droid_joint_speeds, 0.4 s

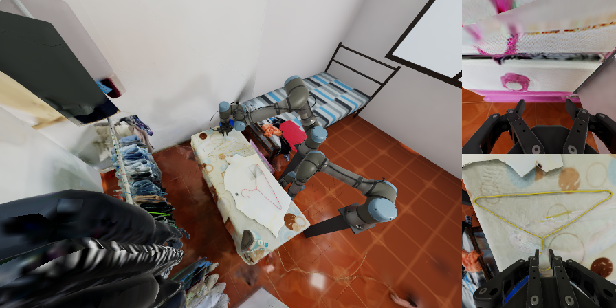R joints -105 -127 -78 -65 89 -101, 648 -610 720, 0 0 -100, 100 -7 0, 24. L joints -149 -189 -88 23 131 -64, 308 -148 200, 69 13 -71, 18 -98 0, 88. Camera 878 236 1715, -18 -53 -83, -95 30 1

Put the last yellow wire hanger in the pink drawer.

[0.00, -0.02, -0.06, 0.08, 0.00, 0.00, 0.72, 0.00, 0.00, 0.00, 0.00, 0.00, 0.00, 0.00]
